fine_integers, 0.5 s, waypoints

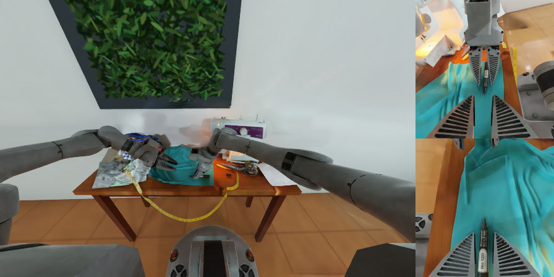R 395 103 27, 15 40 -90, 99 0 16, 31. L 373 216 124, 18 -72 -68, -98 -4 -21, 31. Base. Camera -119 27 593, 86 0 -50, 0 -100 0
39530,10274,2729,-20191,-20829,-6020,3147,37299,21612,12370,17653,-18531,9797,3072,0,0,0

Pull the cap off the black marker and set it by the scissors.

38487,7663,8480,-20168,-20849,-5980,3356,37302,21617,12363,17645,-18548,9775,3183,0,0,-3
